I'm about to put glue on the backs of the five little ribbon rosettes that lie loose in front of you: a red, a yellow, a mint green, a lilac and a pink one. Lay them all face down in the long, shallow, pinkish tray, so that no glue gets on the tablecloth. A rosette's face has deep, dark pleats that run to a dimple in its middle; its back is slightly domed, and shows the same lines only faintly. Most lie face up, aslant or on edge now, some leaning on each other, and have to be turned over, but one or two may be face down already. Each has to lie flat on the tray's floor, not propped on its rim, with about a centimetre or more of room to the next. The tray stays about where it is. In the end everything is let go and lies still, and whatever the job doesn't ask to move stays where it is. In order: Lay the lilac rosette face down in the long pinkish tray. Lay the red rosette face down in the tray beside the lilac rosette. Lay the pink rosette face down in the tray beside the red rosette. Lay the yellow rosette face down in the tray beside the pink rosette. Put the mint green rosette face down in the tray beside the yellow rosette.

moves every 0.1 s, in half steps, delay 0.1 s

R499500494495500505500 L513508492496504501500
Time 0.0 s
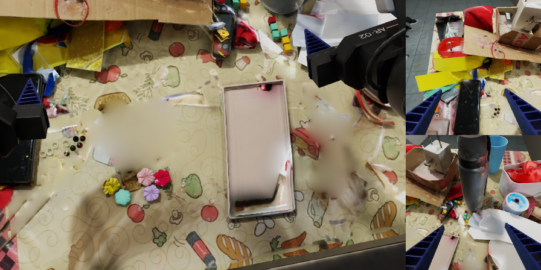C573 R540662338471558576594501535104e572657238 L434663318496558581600499505104e444658211

R498498488488502510500 L528514486490508500500
R499494482483504516460e533492525 L546522477486510502460e466494497
R495490477483504520460e545490525 L556524474485512504460e456492493
R502494484488502510460 L542520478489510504460
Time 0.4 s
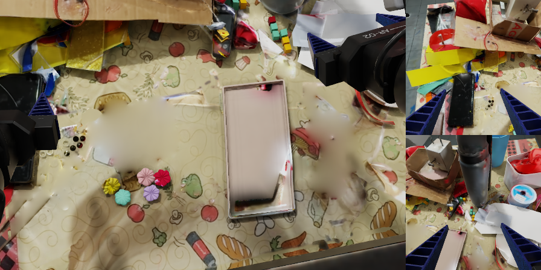C573 R539662334465563570593516532070e575656240 L442667314500565576600501499071e440657211

R500494486488502510463 L542522478490510502463
R497494479486502514475e534490515 L553528472488510502475e476494498
R497494479486502512490e545488511 L557528472488510502490e470492499
R499496478486502510500 L553530472487510504500
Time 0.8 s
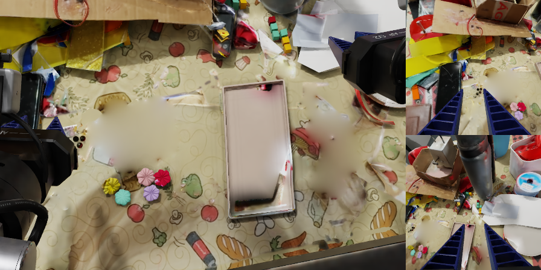C573 R539661330461566564592527529034e580654243 L452673309504572570600502493034e437656210

R496494475486502514500 L557530472488510502500
R497492477488502514500e534488503 L559530472488512500500e491496509
R497492477486502514500e546484503 L557532472488512500500e482494511
R500498474484502514500 L555538470485512504500
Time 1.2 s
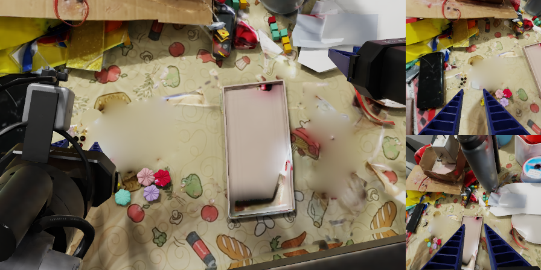C573 R537660325454568557589540524034e585653244 L463679303508577563599502485034e436656211

R499496478486504512500 L551536473486510502500
R499496480486504514500e535486499 L548534477488510502500
R495494481486502514500e547482499 L542534478488508502500e491496521
R503502482486502510500 L539530480488508502500e484492526
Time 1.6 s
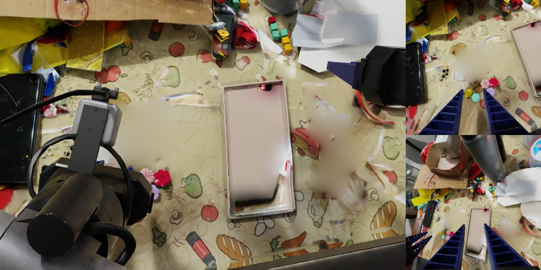C573 R536659320448569551584551518034e591651244 L473686298511583554598501479034e437656213

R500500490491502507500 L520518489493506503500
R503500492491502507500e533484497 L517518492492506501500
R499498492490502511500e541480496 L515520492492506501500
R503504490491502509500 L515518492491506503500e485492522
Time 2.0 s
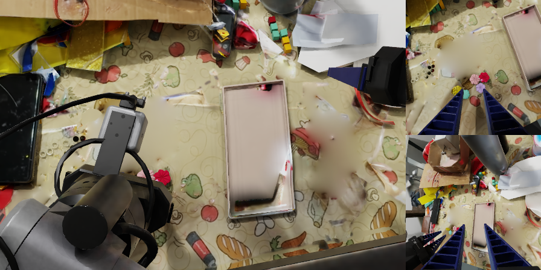C573 R536658319444568547581557514034e595648244 L476690296512586550597501475034e435655216

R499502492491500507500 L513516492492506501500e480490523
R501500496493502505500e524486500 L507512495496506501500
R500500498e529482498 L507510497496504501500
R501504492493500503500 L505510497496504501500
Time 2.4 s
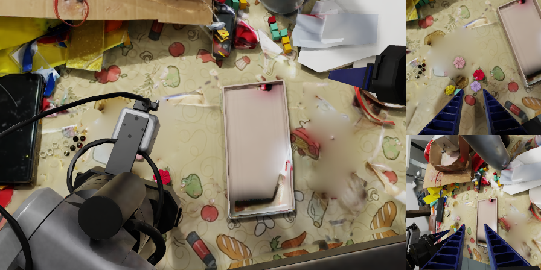C573 R536658317442568544579561510034e600646244 L479692295513588545596501472034e433654220

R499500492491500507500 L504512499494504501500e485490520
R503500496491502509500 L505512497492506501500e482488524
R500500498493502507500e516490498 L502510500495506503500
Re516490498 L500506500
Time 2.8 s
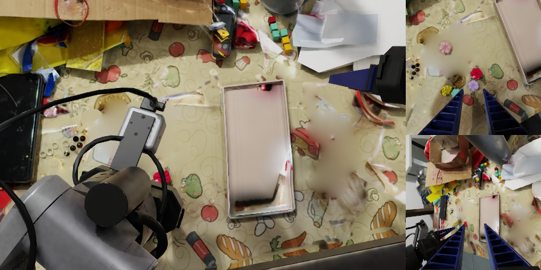C573 R535658316438567541575566506034e602645243 L480695294514590541595500468034e431653223

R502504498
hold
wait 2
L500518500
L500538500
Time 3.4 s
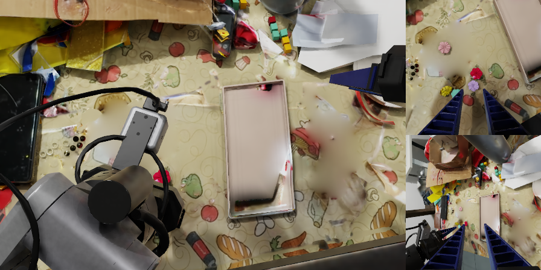C573 R536658316438567540575566505034e603644243 L480696295514590541595500467034e431653222

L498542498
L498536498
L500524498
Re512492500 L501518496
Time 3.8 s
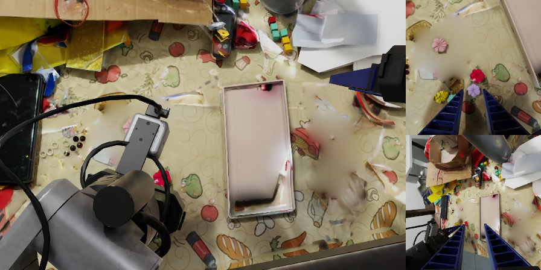C573 R536658316438567540575566505034e603644243 L480702294513590540595500468034e431653220

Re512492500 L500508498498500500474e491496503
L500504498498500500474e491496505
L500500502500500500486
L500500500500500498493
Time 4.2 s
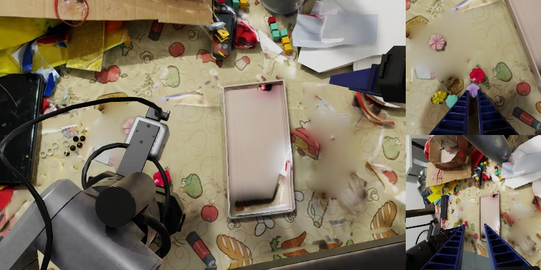C573 R536658316438568540575566505034e604643243 L480704294513591540595500467015e430653221

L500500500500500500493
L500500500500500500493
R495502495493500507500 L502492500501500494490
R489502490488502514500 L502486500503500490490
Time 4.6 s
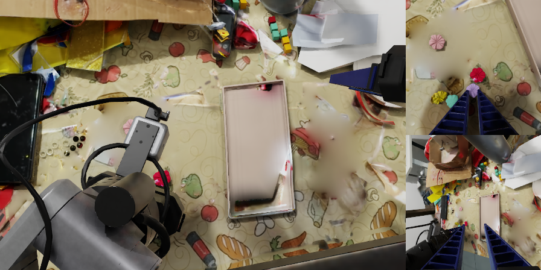C573 R535658316437567539574567505034e604643243 L480704294514591539595499467015e430653220

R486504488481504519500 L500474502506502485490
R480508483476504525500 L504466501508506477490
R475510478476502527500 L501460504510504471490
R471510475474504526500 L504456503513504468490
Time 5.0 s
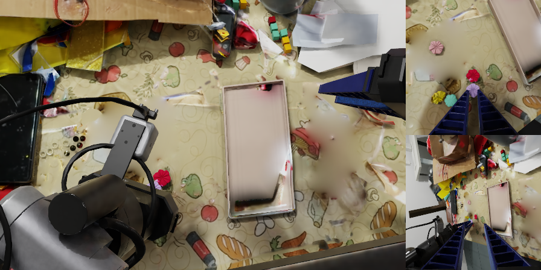C573 R531660311426561529562578492034e601646241 L481697294531585543592485464015e425651214

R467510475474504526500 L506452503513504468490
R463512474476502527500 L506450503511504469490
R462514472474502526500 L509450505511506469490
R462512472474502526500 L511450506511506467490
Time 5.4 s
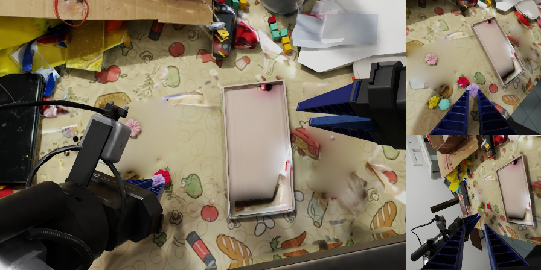C573 R523662306416550521545586475034e596649237 L484687295552571548584467457015e419649206

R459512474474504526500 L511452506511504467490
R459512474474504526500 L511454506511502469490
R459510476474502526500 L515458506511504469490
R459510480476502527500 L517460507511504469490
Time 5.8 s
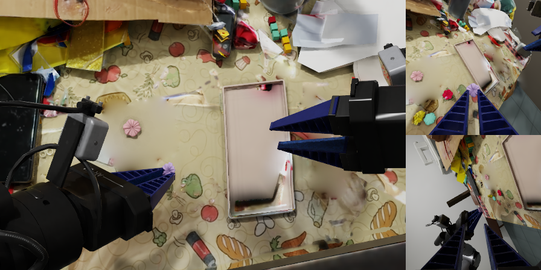C573 R515664301408537514528586458034e590653233 L489676295570551550572452450015e417647202

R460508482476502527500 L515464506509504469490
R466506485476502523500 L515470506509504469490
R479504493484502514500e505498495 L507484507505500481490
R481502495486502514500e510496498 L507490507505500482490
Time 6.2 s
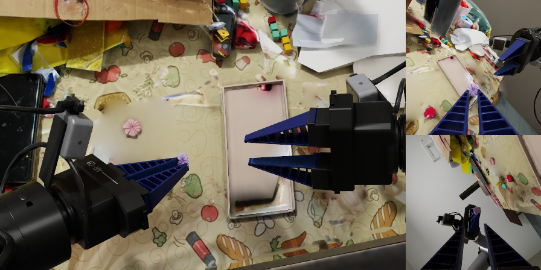C573 R509665298404524511515583446034e585655230 L492670296579535550560442445015e419648200

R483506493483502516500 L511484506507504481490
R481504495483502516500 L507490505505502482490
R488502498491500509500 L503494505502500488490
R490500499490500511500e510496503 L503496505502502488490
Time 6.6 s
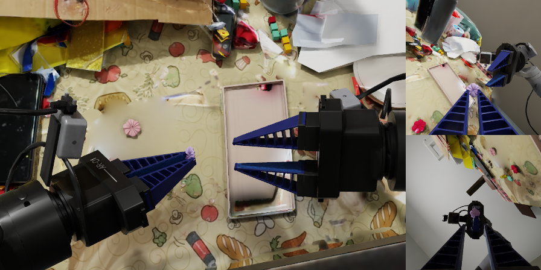C573 R505665297402516510506578437034e585655230 L495667297584522550551437441015e423650199

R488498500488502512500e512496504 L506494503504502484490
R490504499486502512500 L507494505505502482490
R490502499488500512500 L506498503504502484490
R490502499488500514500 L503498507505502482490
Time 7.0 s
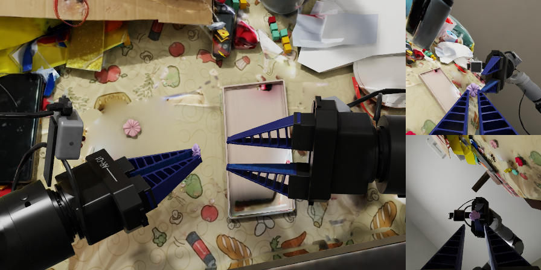C573 R503665297401508510499573432034e585655230 L496666297587511548543434438015e426652200

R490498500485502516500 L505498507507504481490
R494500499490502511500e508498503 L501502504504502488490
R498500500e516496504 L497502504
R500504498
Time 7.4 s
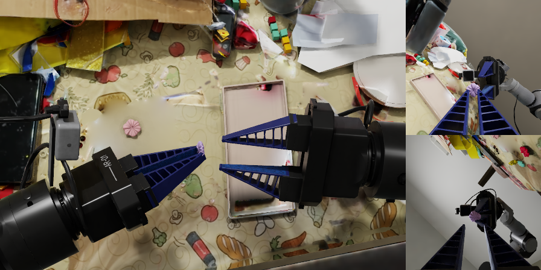C573 R502665297401500511492567426034e584655230 L497665298588501547535433435015e431654202

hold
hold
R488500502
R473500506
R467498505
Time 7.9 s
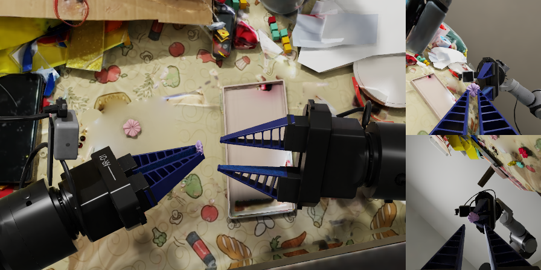C573 R499665297401500511492567426034e584655231 L497665298588501547535433435015e431654202

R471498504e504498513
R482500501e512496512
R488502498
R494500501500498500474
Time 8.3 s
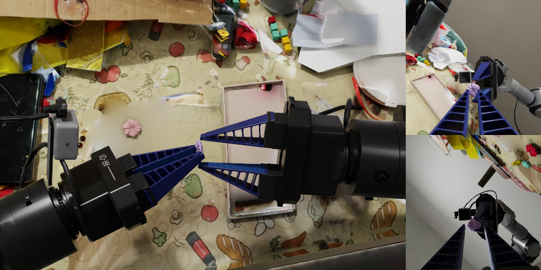C573 R496665298401500511492567426034e584655233 L497665298588501547535433435015e431654202

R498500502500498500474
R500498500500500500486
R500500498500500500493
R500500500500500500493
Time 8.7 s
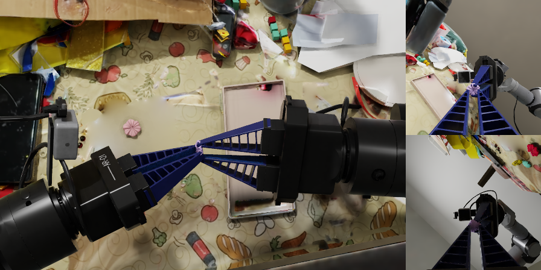C573 R495665298401500511492567426015e584655233 L497665298588501547535433435015e431654202

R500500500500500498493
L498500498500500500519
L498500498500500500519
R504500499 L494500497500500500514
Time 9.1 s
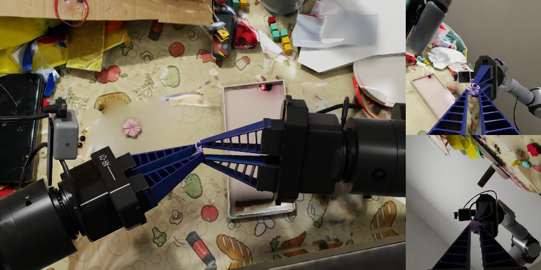C573 R495665298401501510493567426015e585655233 L497665298588501547535432435031e430654202

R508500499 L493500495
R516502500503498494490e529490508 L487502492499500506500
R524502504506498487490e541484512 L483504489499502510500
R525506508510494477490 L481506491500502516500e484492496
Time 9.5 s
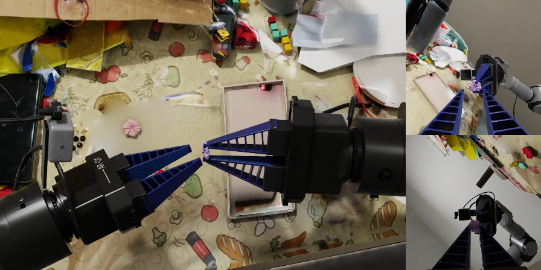C573 R498666298401505510497569427015e589653235 L494665297588504547537433435033e428653201

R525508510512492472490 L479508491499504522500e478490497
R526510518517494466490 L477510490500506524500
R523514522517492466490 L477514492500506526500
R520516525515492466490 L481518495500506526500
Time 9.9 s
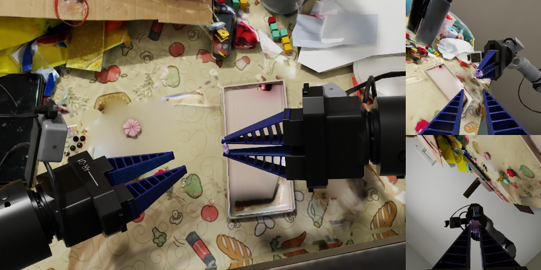C573 R504669301404527506517574435015e597648241 L490669296588520544546440435033e423651201

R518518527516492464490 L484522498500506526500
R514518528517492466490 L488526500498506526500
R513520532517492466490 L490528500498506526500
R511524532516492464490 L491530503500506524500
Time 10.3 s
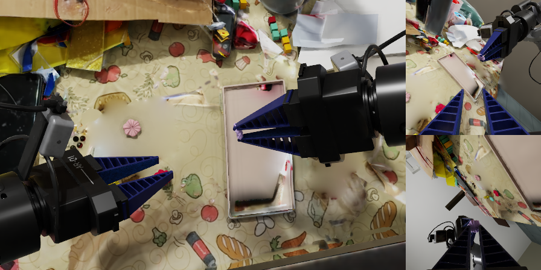C573 R508674307414551505539573444015e601642251 L486674296583537541555449434033e417647204

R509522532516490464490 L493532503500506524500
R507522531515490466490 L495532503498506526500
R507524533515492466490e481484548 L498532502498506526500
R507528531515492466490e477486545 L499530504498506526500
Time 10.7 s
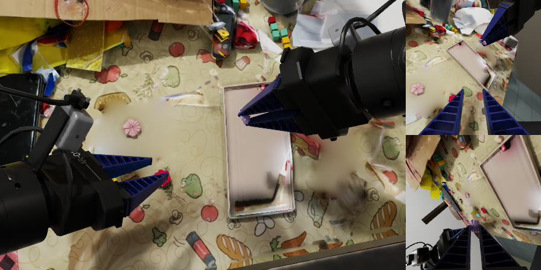C573 R510679313428569507559566453015e601638260 L484680297577551538561458433033e415645208

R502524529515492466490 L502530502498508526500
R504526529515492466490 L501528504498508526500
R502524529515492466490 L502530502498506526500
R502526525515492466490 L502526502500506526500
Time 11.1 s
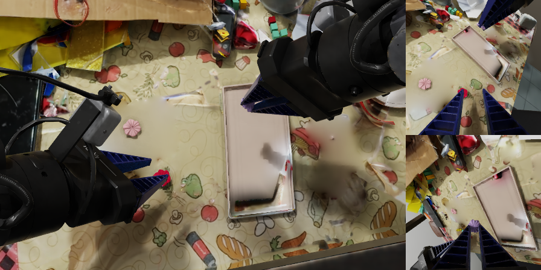C573 R512686320450586512578551465015e594634271 L483688299566567535566471431033e414644216

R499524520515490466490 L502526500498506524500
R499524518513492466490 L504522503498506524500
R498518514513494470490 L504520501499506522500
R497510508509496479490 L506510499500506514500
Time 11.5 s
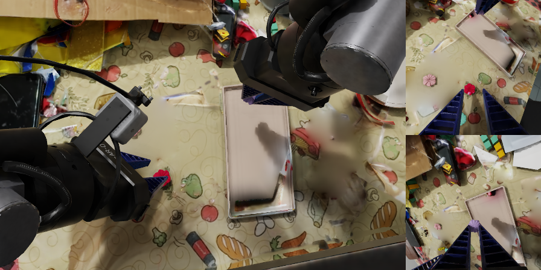C573 R513691324471594519591533474015e587631277 L483693299554578532568482429033e415644222

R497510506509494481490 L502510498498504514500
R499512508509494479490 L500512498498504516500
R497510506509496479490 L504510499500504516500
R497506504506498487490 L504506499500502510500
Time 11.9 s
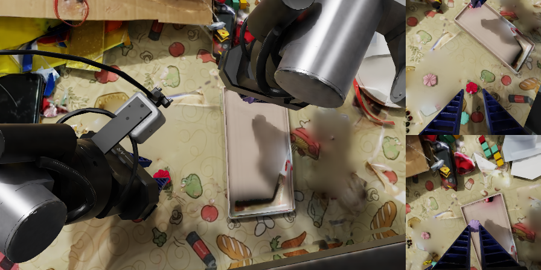C573 R513694325483596524595522478015e581630281 L483695299547583530568488427033e416643226

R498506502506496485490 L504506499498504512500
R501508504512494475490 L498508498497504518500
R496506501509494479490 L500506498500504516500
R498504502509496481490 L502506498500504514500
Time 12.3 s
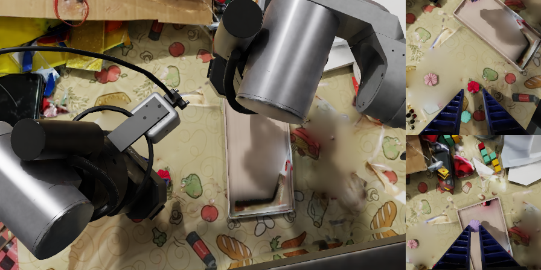C573 R513695325497596529598508483015e574630283 L483696299538588529567496426033e419643231

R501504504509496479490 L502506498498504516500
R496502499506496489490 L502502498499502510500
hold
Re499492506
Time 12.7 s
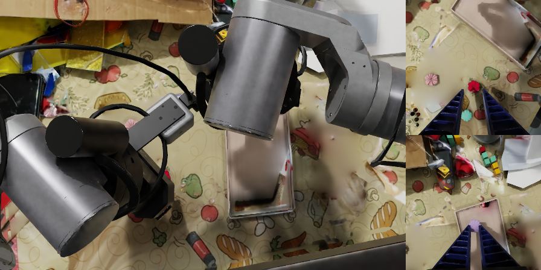C573 R513696326505594533599500485015e570629284 L483697300532590528566500425033e420643234

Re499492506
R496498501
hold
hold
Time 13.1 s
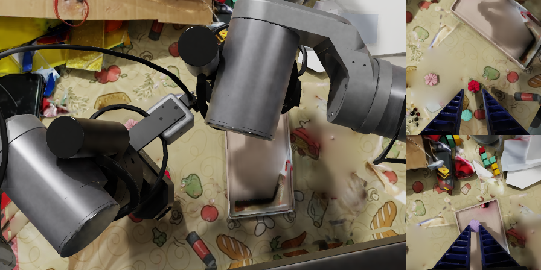C573 R513696326505594534599500485015e570628285 L483697299532591528566500425033e420643234

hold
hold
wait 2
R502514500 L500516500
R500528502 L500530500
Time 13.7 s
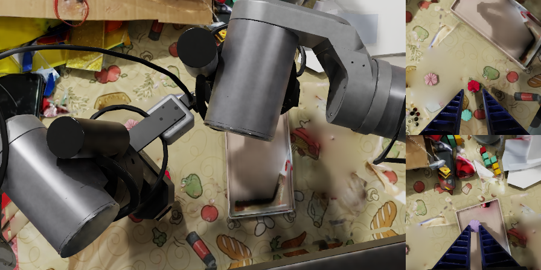C573 R513697326504594534599501485015e570629284 L483698299532591528566500425033e421643233

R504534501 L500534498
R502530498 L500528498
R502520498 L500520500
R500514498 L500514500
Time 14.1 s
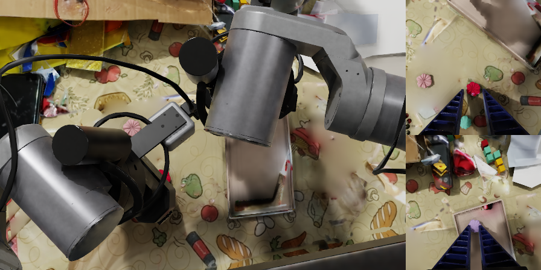C573 R513702326505594534599500485015e570630284 L483703299532591528566500425033e421644232

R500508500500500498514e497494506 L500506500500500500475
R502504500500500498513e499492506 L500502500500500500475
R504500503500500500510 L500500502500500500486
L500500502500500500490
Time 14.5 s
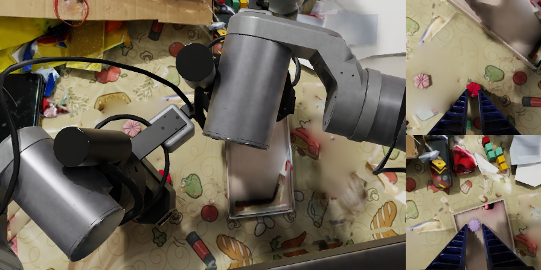C573 R513703326505594534599500485026e569629284 L483704299532591528566500425018e421645231

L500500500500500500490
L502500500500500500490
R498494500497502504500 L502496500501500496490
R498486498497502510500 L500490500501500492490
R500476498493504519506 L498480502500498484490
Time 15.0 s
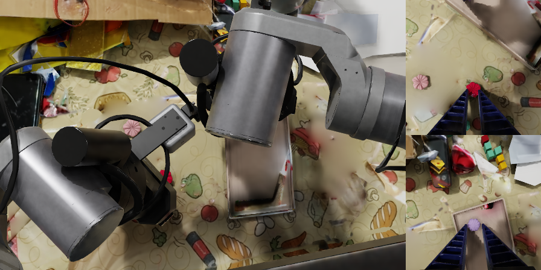C573 R513702326502595532599503484027e572629284 L484703299534590528566498425018e420645230

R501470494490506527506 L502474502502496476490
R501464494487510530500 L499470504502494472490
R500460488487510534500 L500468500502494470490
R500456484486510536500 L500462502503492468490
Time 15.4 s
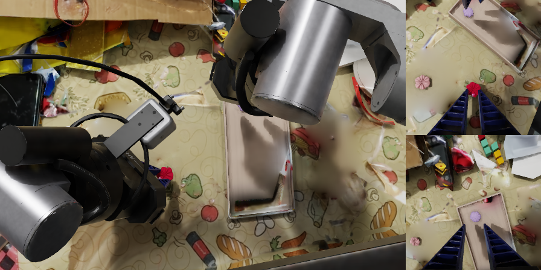C573 R512695324483596524595523477032e583628281 L485697299551581530566485426018e417644224

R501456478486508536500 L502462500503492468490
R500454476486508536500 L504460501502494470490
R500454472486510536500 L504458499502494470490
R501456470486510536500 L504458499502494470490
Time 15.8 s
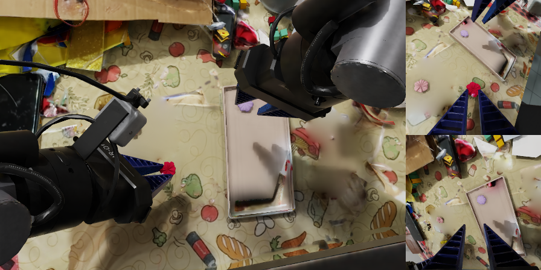C573 R512685318459590515584544468032e595629275 L487688298567566533564471429018e415644217

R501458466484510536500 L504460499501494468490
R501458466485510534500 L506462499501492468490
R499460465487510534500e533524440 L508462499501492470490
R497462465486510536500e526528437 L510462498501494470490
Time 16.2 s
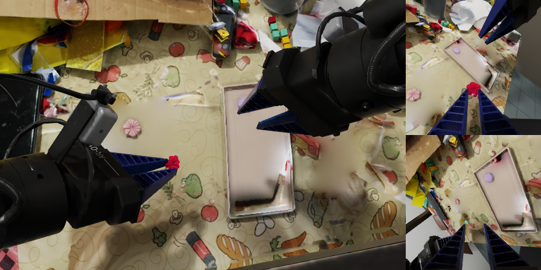C573 R511677311440579510570558459032e603631266 L489681298578551536559459430018e415646212

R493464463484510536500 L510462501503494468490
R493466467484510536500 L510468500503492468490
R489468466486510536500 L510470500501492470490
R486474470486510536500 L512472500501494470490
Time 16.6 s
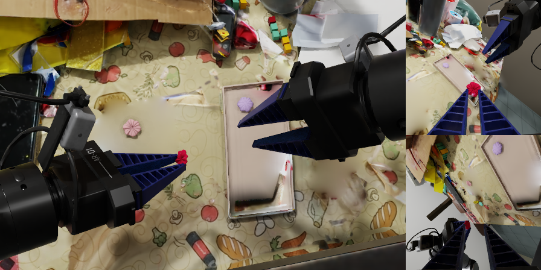C573 R509669303420559507547570447032e607637252 L492672297587529540549446432018e420649206

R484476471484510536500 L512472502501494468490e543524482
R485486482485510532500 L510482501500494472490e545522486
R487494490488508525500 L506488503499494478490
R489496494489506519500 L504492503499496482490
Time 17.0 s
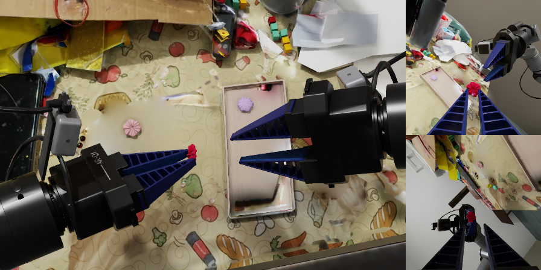C573 R505665298408539507527574438032e606642242 L495667297589510543540438433018e427653203

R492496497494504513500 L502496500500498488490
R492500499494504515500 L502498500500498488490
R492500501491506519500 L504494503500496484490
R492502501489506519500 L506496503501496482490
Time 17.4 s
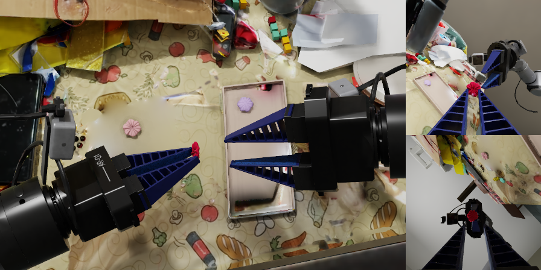C573 R503664297404528508516573434032e602646238 L496665298589500545534434433018e431655203

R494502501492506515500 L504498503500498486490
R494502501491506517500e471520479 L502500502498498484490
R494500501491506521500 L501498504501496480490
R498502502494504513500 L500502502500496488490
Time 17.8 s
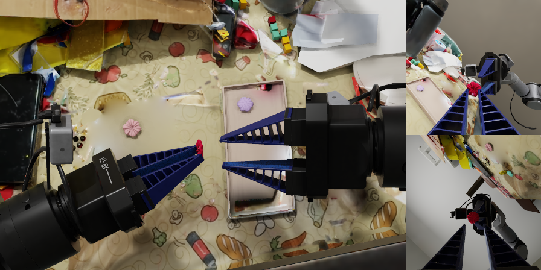C573 R502664297402516510504570429032e598649234 L497664298588488546526431433018e436656203

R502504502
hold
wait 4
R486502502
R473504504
